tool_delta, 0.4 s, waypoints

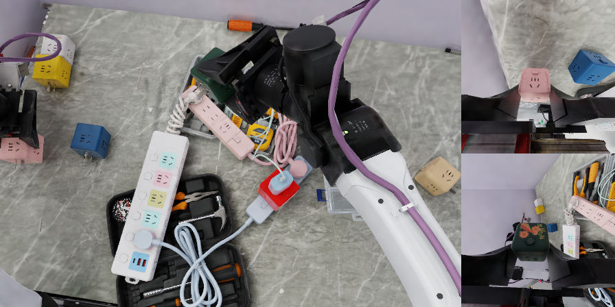R -24 498 281, -59 48 65, 40 87 -28, 58. L -442 706 254, -1 100 5, 100 1 3, 60. Camera 787, 0 95 30, 100 0 0

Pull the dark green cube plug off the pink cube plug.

R500543529485505519486 L493492525503496501484
